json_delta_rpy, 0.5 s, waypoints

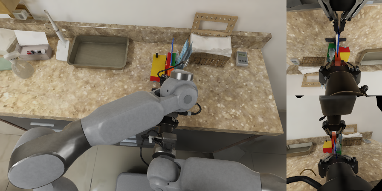R 473 -52 146, 94 -6 -34, -7 -100 -2, 4. L 575 -60 185, 64 -2 -77, 6 100 2, 20. Camera 176 24 821, 43 3 -90, 8 -100 0

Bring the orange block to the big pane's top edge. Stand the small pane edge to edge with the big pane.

{"right": {"position": {"x": 0.0, "y": 0.1, "z": 0.3}, "grip": 0.00}, "left": {"position": {"x": -0.5, "y": 0.4, "z": -13.1}, "grip": 0.00}}
